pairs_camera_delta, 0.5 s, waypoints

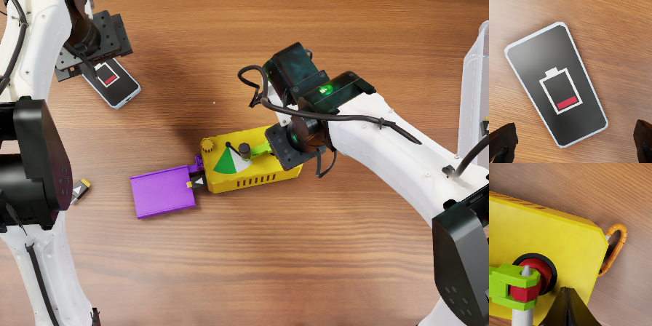R 77 -26 880, -12 16 98, 88 -44 18, 0. L -244 -174 923, 2 13 99, 94 -34 2, 76. Camera 906, 1 -31 -95

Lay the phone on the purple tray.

R: position x=+11 y=+20 z=+19 rotation rx=-4.0 ry=+3.3 rz=-0.9 | L: position x=-32 y=-26 z=+24 rotation rx=-4.7 ry=-9.5 rz=-19.2 grip=+4
